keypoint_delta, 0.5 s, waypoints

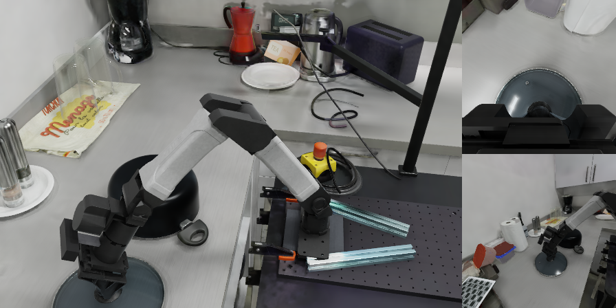R -267 832 668, -51 84 -17, -32 0 95, 44. Camera 884, 0 58 81, 100 0 0

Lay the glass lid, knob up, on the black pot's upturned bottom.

R506470504492504544520504461
